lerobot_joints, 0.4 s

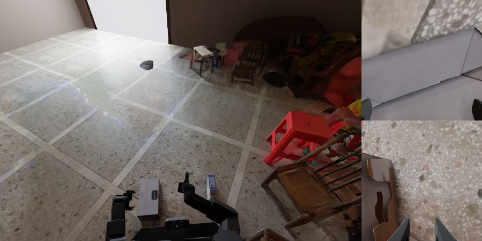R joints -31 17 59 -103 -52 -69 55, 428 -35 262, 44 25 -86, -9 -94 -32, 23. L joints 15 -25 1 67 86 62 -56, 406 351 124, 28 -46 -84, 94 -4 34, 91. Camera -48 -16 1464, 70 -3 -71, -5 -100 -1
{"right_j1.pos": -31.2, "right_j2.pos": 16.7, "right_j3.pos": 58.8, "right_j4.pos": -102.9, "right_j5.pos": -52.2, "right_j6.pos": -69.1, "right_j7.pos": 55.3, "right_grip.pos": 23, "left_j1.pos": 15.4, "left_j2.pos": -24.9, "left_j3.pos": 1.1, "left_j4.pos": 67.2, "left_j5.pos": 86.0, "left_j6.pos": 61.9, "left_j7.pos": -56.3, "left_grip.pos": 91}

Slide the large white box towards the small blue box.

{"right_j1.pos": -31.3, "right_j2.pos": 15.9, "right_j3.pos": 58.4, "right_j4.pos": -103.7, "right_j5.pos": -51.8, "right_j6.pos": -69.5, "right_j7.pos": 55.0, "right_grip.pos": 24, "left_j1.pos": 22.5, "left_j2.pos": -20.3, "left_j3.pos": 5.0, "left_j4.pos": 49.5, "left_j5.pos": 86.9, "left_j6.pos": 64.3, "left_j7.pos": -52.3, "left_grip.pos": 92}
